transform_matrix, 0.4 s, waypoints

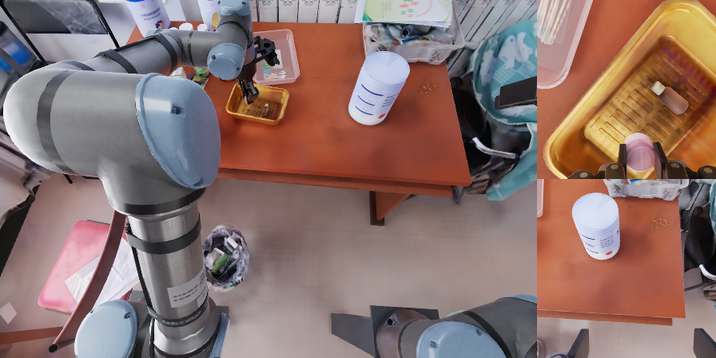R 374 -367 416, 48 -1 -88, 1 -100 2, 87. L 678 130 60, 0 0 -100, -86 -52 0, 26. Camera 69 1 770, 41 6 -91, 6 -100 -4
right matrix: 0.878 0.010 0.479 0.374 0.019 -1.000 -0.013 -0.367 0.479 0.021 -0.878 0.416; gripper: 0.087
left matrix: 0.518 -0.855 0.000 0.678 -0.855 -0.518 -0.002 0.130 0.001 0.001 -1.000 0.060; gripper: 0.026

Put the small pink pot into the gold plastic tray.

left matrix: 0.520 -0.854 -0.001 0.678 -0.854 -0.520 -0.002 0.129 0.001 0.002 -1.000 0.032; gripper: 0.000
